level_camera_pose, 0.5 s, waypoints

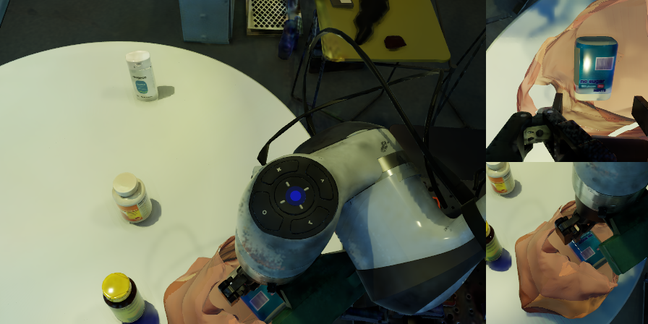R 27 688 261, -5 98 19, -77 9 -63, 72. Camera 815, 0 84 54, 100 0 0
R507672315495598519423509437072

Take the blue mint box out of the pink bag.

R505697318491599512425501434073
